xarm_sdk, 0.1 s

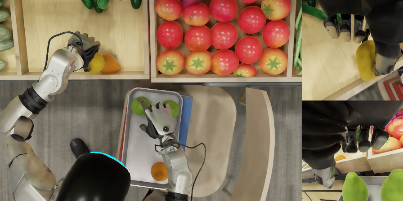R 205 9 316, -15 57 -81, -87 -47 -17, 63, tips -14 -71 143, -14 -152 137, 5 -90 99, 16 -92 90, 31 -98 80. L 286 207 350, -51 -9 -86, 85 10 -52, 52, tips -20 75 139, -19 142 134, -3 95 93, 11 99 86, 25 101 78. Camera 359 -71 1457, -10 7 -99, 39 -92 -10
right.set_servo_cartesian([204.6, 8.9, 316.1, -168.1, 34.6, -54.7])
right.set_gripper_position(746)
right.move_thumb(-14.1, -70.8, 142.6)
right.move_index(-14.1, -151.7, 137.4)
right.move_middle(4.6, -90.3, 98.5)
right.move_ring(16.3, -92.4, 90.3)
right.move_little(31.3, -97.8, 80.3)
left.set_servo_cartesian([285.6, 206.6, 349.6, -148.9, 1.7, 97.5])
left.set_gripper_position(609)
left.move_thumb(-19.9, 74.5, 139.1)
left.move_index(-19.2, 141.7, 134.4)
left.move_middle(-3.0, 95.3, 92.9)
left.move_ring(11.0, 99.4, 86.3)
left.move_little(25.4, 101.1, 78.0)

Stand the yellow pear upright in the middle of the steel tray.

right.set_servo_cartesian([202.7, 7.1, 324.9, -165.2, 37.9, -56.8])
right.set_gripper_position(782)
right.move_thumb(-13.8, -71.6, 142.7)
right.move_index(-13.9, -150.9, 137.7)
right.move_middle(4.6, -90.3, 98.4)
left.set_servo_cartesian([283.3, 192.8, 361.4, -149.0, 8.8, 99.3])
left.set_gripper_position(537)
left.move_thumb(-20.1, 74.2, 139.1)
